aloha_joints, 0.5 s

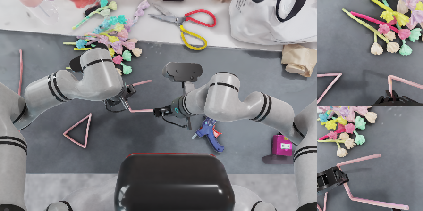R joints 44 103 -126 -106 -121 -84 246, 221 -2 64, -4 37 -93, 10 -92 -37, 0. L joints -54 -100 120 99 121 105 -284, 267 113 79, 0 0 -100, 53 -85 0, 6. Camera 143 3 854, 13 0 -99, 0 -100 0
[-0.938, -1.737, 2.093, 1.729, 2.105, 1.828, -4.950, 0.10, 0.763, 1.805, -2.199, -1.843, -2.109, -1.458, 4.289, 0.00]

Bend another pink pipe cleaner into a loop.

[-0.974, -1.686, 2.152, 1.727, 2.049, 1.770, -4.582, 0.00, 0.904, 1.837, -2.126, -1.628, -1.998, -1.477, 4.057, 0.00]
